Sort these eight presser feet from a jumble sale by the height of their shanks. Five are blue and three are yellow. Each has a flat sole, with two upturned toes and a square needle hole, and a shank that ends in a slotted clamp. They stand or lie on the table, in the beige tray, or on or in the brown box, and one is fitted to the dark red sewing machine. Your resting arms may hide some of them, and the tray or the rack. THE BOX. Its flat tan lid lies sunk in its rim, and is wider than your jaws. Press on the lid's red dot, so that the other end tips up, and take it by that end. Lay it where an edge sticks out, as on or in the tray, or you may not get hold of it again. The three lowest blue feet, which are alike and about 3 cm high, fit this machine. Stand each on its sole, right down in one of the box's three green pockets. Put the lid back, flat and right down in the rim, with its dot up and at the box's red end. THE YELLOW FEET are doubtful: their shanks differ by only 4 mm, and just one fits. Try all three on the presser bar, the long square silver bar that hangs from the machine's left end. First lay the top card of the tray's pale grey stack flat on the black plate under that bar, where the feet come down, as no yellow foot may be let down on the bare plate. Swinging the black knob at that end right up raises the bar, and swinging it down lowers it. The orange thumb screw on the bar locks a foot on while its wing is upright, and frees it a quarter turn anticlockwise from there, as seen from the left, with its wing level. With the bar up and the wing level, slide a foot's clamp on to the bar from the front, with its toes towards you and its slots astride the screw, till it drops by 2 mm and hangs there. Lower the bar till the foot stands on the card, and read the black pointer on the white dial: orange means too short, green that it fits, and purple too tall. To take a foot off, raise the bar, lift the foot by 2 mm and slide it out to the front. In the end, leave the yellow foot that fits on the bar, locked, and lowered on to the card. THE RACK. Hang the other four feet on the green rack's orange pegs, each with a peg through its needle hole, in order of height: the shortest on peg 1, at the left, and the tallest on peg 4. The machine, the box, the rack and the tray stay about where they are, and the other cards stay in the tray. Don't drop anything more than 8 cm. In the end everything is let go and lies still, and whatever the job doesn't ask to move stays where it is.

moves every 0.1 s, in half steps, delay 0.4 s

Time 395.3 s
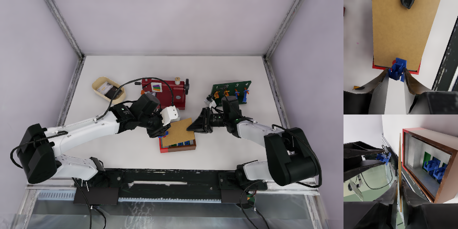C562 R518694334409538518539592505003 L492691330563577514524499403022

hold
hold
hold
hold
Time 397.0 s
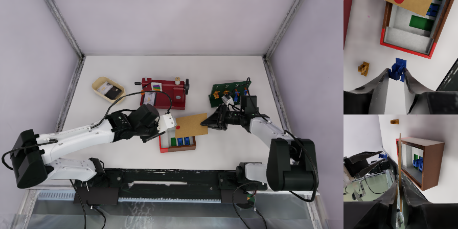C562 R535691339414541532542591496003 L479696330541585534533521408022

R558446522505524509497 L436560499518482531490
R559444526505526509497 L443558500516484528490
R553446523505524511497 L455552504513486522490
R550446521503524510497 L463546503511488520490
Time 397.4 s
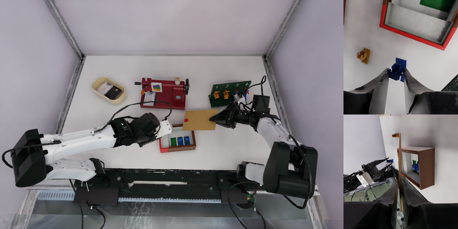C562 R545687344420540545540591490003 L471703329526587543535533412022

R542450518503518510497 L467540502510492515490
R534450517505514509497 L474536500508494513490
R528454514505512507497 L476532499507496511490
R525458511505510507497 L476530499507496511490
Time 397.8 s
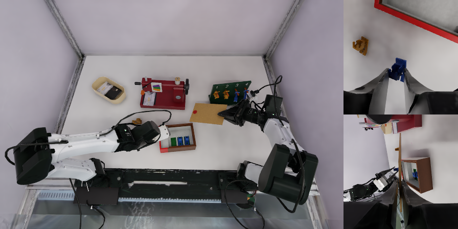C562 R555684348428538558537592485003 L466709329515586548537540416022

R523458511507508505497 L476528497504496513490
R521458511507508505497 L476528497504496513490
R517460510508506503497 L478526495504498513490
R511462508510502503497 L476528495505498511490
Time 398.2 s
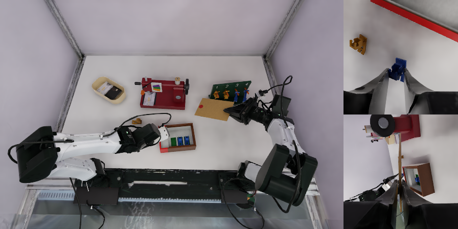C562 R560682350432538563534592481003 L465712329514586550538542418022

R507464507510500501497 L476532495503498510490
R507466507510500501497 L476536495502498512490
R507466505510500501497 L476530497502498512490
R507466505510500499497 L476526495503498510490
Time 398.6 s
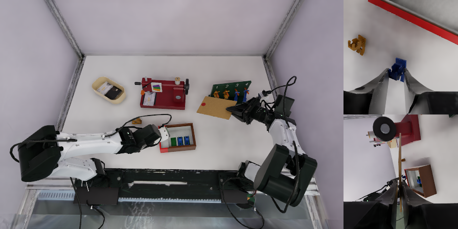C562 R561681351434537565531593479003 L465713329513585551538543418022

R505470505510498499497 L476520495503498510490
R500480500506498501497 L476518495503498510490
R498494498 L476518495503498510490
R499502496 L475518495503498510490
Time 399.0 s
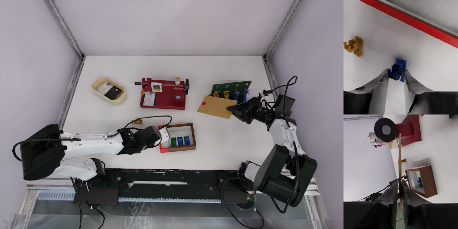C562 R562679352435536567532593480003 L465715329513585550538543418022

R499504496 L476516495503498510490
R498504498 L484510498501498508490
R498504498 L494502501
R498504498
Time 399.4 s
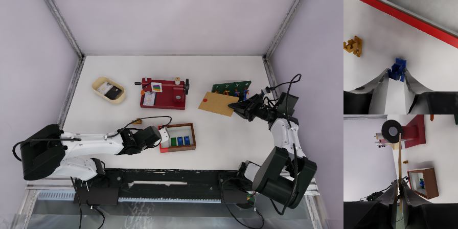C562 R562676352434534568532594484003 L464716329512585551537544418022

R498504498
R498504498
hold
hold
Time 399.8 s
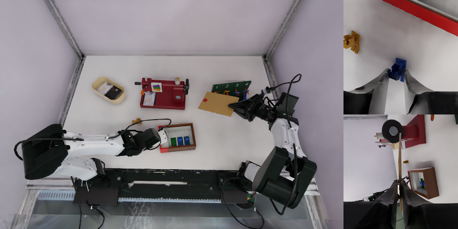C562 R562676352434534567531594484003 L462717329509585552536546419022

hold
L500500498500500500514
R500504500 L500500498500500500511
L499492496498500500516
L497486494496500497506
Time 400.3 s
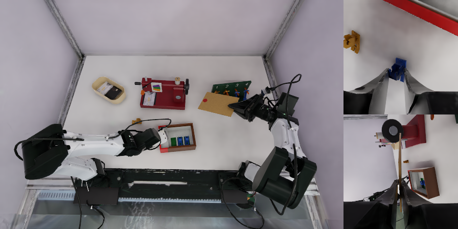C562 R562676352434534567531594484003 L462717329509585552537546419022

R500504500 L499480496483500492507
L504476499474500484500
L512472502463502477500
R502504500 L514474502457506474500
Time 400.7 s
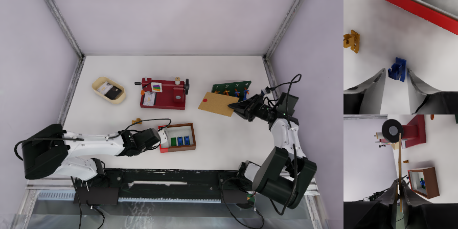C562 R562676352434534567531594484003 L461717328507586551536546419037

R502504500 L515476496453512473500
L515478492451516471500
L518480488455516472500
L518482486459518474500
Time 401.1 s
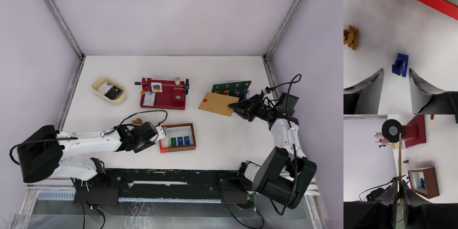C562 R562676352434534567531594484003 L461715330511591540543532416040

L518488484470518482500
L516492484480516487500
L516492488487512488500
L513492494493510491500
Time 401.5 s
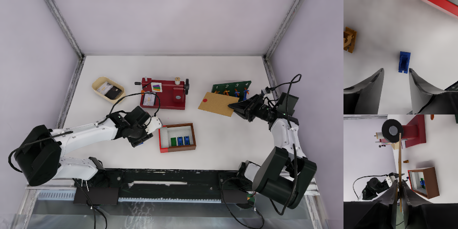C562 R562676352434534567531594484003 L460712331521595522546510412040

L512490498495508491500
L512490500497508492500
L510492501497506494500
L508494501499504496500
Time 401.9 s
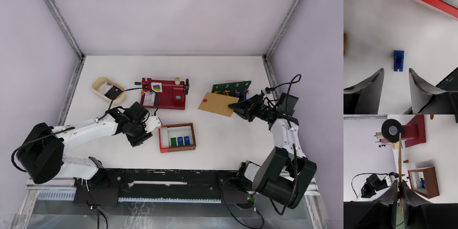C562 R562676352434534567531594483003 L461712329524596514543502410040

L504498501
hold
hold
hold
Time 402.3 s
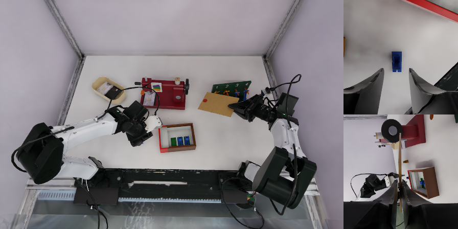C562 R562676352434534567531594483003 L462711329528595512540500408040

L500512500500498500491
L500520500500500500491
L500522502500500500493
L500526500
L498528498
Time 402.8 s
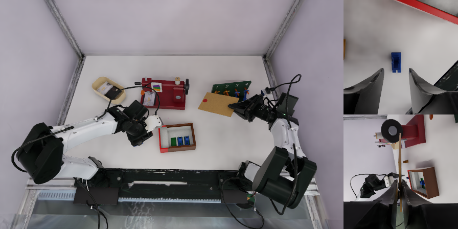C562 R562676352434534567531594483003 L463711329528595511540499408038

L497528496
L497530496
L496530497
L497528496
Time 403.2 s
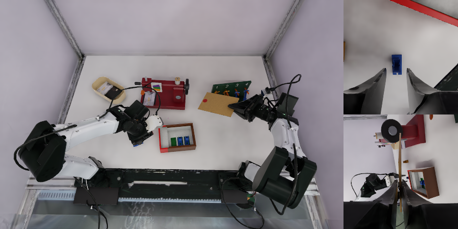C562 R562676352434534567531594483003 L463713329528595511539499408032

L497522496
L497516496
L497514496
L495514495
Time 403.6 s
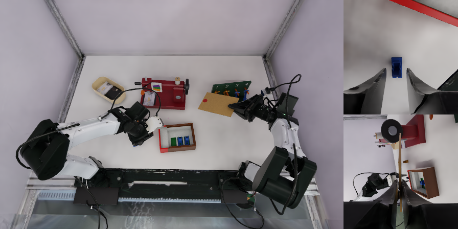C562 R562676352434534567531594483003 L463715329528595511539499408032

L495514493
L495512493
L498506498
hold
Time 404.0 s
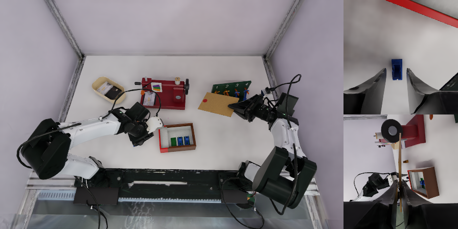C562 R562676352434534567531594483003 L463716329528595511539499408032

hold
hold
hold
hold
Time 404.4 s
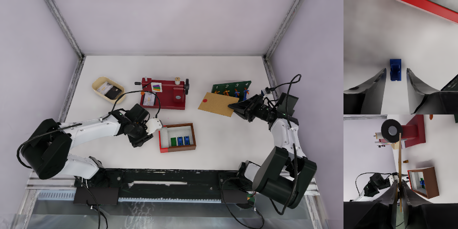C562 R562676352434534567531594483003 L463717329528595511539499408032

L498502498498500502469
L498500498498500502469
L498500498500500502480
L498500500500500500487
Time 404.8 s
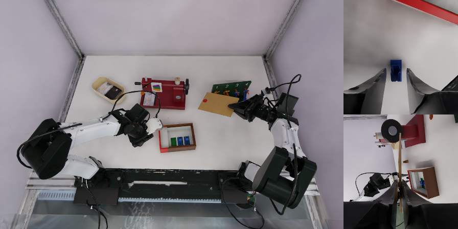C562 R562676352434534567531594483003 L463717329528595511539499408032

L498500500500500500487
L498500500500500500487
L500482500
L500464500
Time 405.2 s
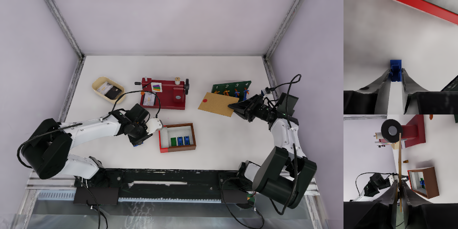C562 R562676352434534567531594483003 L463717329528595511539499408014

L498446500
L502432502
L507438507
L505456507
L502474502
L502480502
L505480507
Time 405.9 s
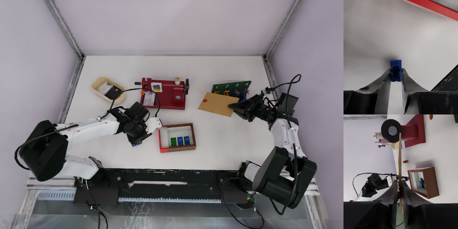C562 R562676352434534567531594483003 L463712328528596510539498408014

L507478509
L509480509504500497490
L509484509
L503492504
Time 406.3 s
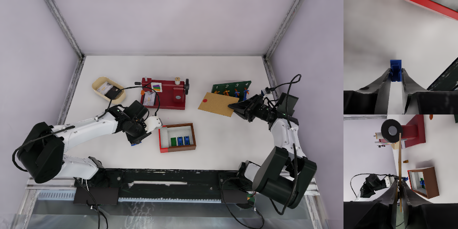C562 R562676352434534567531594483003 L462711327526596509539498408014

hold
hold
hold
hold
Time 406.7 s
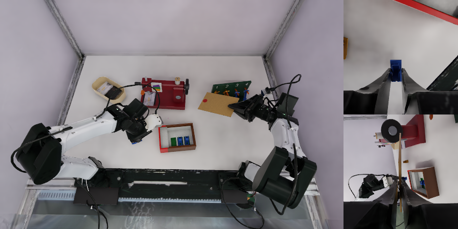C562 R562676352434534567531594483003 L463709329528595511539499408014

hold
L510490501498488502490
L520480503496476503490
L533468507493462507490
L539466509491452509490
L538474505488444513490
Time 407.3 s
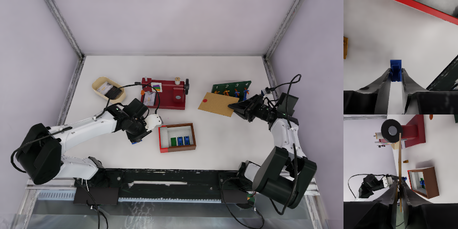C562 R562676352434534567531594483003 L463709329528595511540498408014

L534480503486438514490
L534484501488436515490
L538486501490436513490
L538490501492434511490
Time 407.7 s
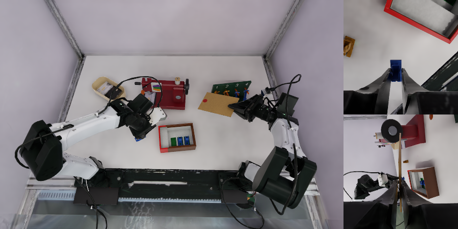C562 R562676352434534567531594483003 L470701331526596514555497416014

L540494503494434511490
L544500504496434512490
L548504506499434510490
L548508504503434510490
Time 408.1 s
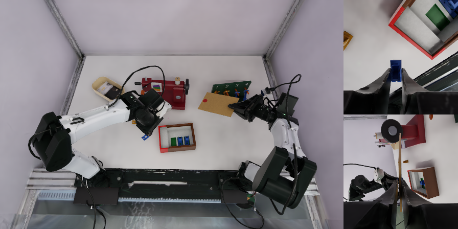C562 R562676352434534567531594483003 L477697332519597515575496434014

L548512506505434509490
L549516509507434507490
L551520509507434507490
L553526511509434505490
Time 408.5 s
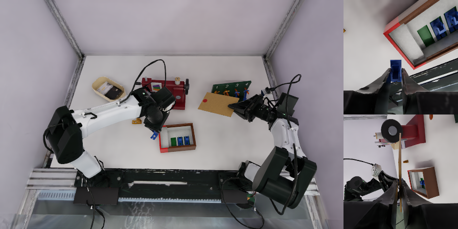C562 R562676352434534567531594483003 L486696333513597519590497457014

L555530511512434504490
L540546505512446504490
L526558502511458506490
L510550501509472505490
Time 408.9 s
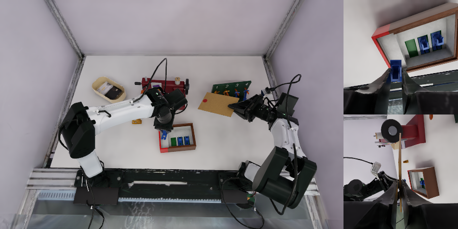C562 R562676352434534567531594483003 L496696334506597523599497483014

L504554503507480505490
L496560499507488505490
L492562497505492507490
L493562495505494509490
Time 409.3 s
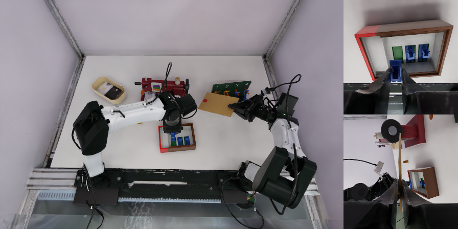C562 R562676352434534567531594483003 L502701333502596527600497503014

L495554495505496509490
L495550495505496507490
L491548495505496509490
L490548497505496509490
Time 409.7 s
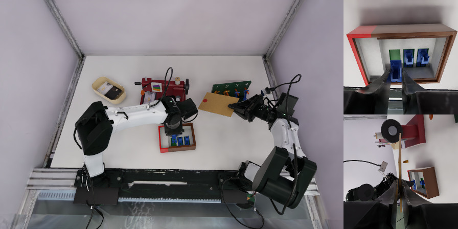C562 R562676352434534567531594483003 L502705332501596527600497507014

L490546497505496509490
L488548496503496508490
L486542498503496508490
L486536498503496508490
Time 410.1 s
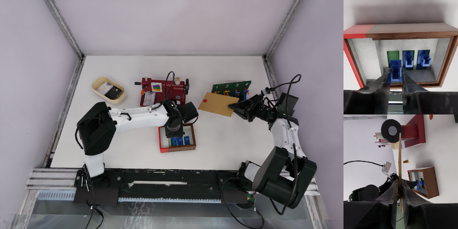C562 R562676352434534567531594483003 L503708331502596528600496507014

L488532500503498508490
L486530498503498508490
L486530498503498510490
L484532498503498510490
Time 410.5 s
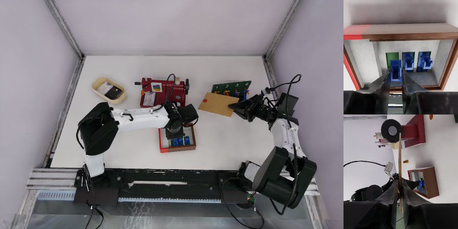C562 R562676352434534567531594483003 L503710331502596528600496508014

L486528498503498510490
L490518501503498506490
L496504501
L501498504
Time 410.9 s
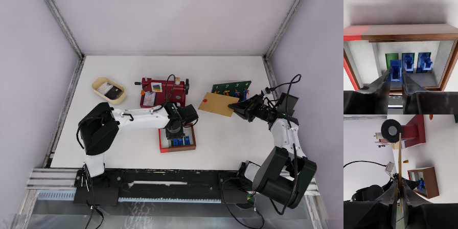C562 R562676352434534567531594483003 L503712331501596528600497508014

L502496502
hold
hold
hold
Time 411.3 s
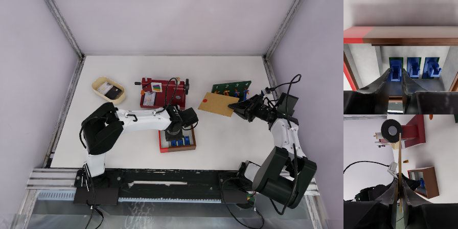C562 R562676352434534567531594483003 L501715331497596529600500509014

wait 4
L500500500
L500504498
L500506500
L500510500
L500512498
L498514498
L498512498
L498510498
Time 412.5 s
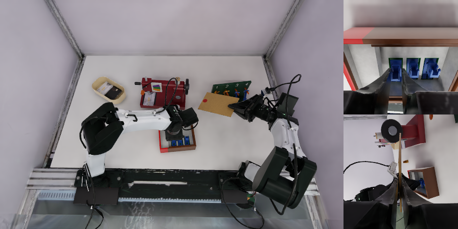C562 R562676352434534567531594483003 L502715331498595530600500509014

L498510500
L498508500
L498508498
L498508498
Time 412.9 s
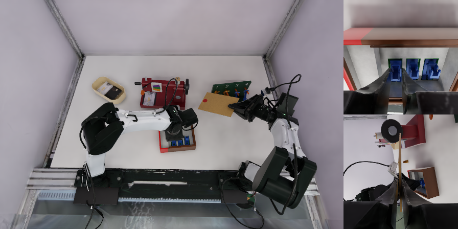C562 R562676352434534567531594483003 L502715331498595530600499509014

L498506500
L498506500
hold
hold
